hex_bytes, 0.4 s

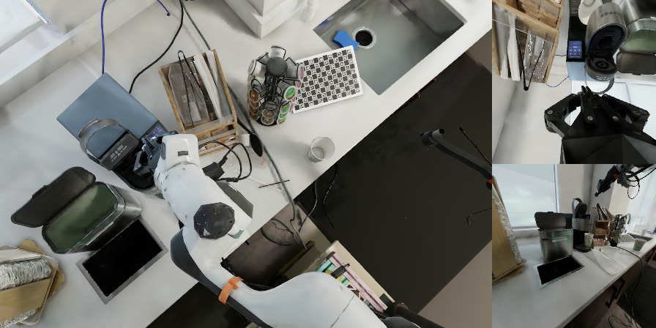R -231 722 198, -54 62 57, -71 4 -71, 6. Camera 1188, 0 98 19, 100 -1 0

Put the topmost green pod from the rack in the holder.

9466377618237C2819C5F
